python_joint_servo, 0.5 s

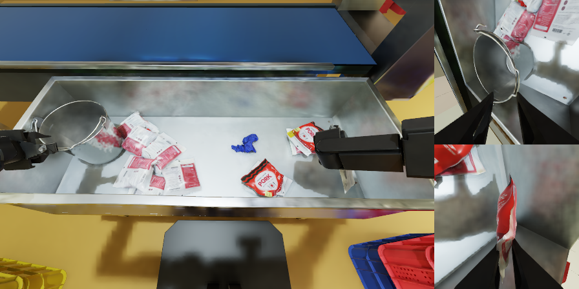R joints -56 42 114 -88 -61 -82 79, 442 -406 149, -16 -66 -74, -19 -71 67, 15. L joints 79 -87 -123 92 5 -5 -7, 462 545 254, 65 5 -76, -76 -5 -65, 40. Torso joints 103. Base. Camera 217 25 682, 50 1 -87, 1 -100 -1
right.servo_j([-0.984, 0.738, 1.982, -1.539, -1.068, -1.434, 1.372])
right.gripper.move(0.015)
left.servo_j([1.381, -1.526, -2.154, 1.610, 0.082, -0.080, -0.129])
left.gripper.move(0.040)
torso.move(0.103)
base.move(0.000, 0.000, 0.000)

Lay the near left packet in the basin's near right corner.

right.servo_j([-0.973, 0.715, 1.982, -1.511, -1.197, -1.430, 1.251])
right.gripper.move(0.000)
left.servo_j([1.369, -1.511, -2.162, 1.598, 0.088, -0.058, -0.126])
